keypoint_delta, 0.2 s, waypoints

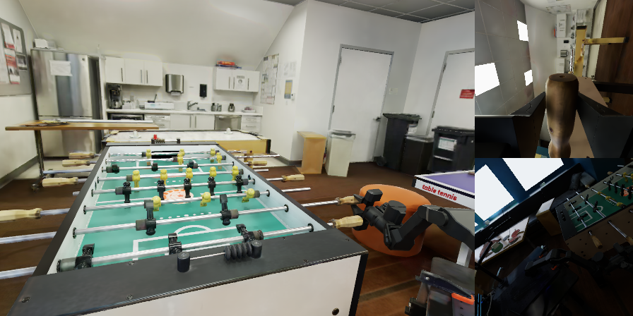R 513 402 991, -33 -22 92, -8 98 20, 34. Camera 478, 1 24 97, 100 -6 0

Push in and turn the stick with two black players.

R474474487494559517502549494
